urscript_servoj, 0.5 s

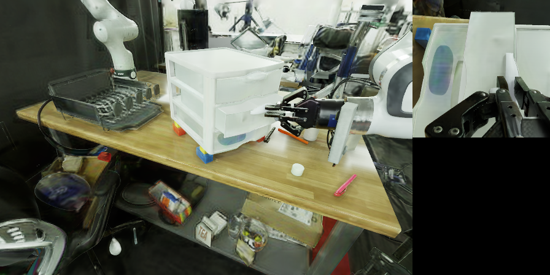R joints -31 21 26 -148 132 113 -88, 546 142 206, 75 65 -13, 9 8 99, 11. Camera 177 527 438, 75 -39 -54, -45 -89 2
servoj([-0.5324, 0.3644, 0.4584, -2.5811, 2.3113, 1.9776, -1.5421])
rq_move(221)

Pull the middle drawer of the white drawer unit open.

servoj([-0.5947, 0.1685, 0.4316, -2.8969, 2.2675, 1.8321, -1.5752])
rq_move(254)
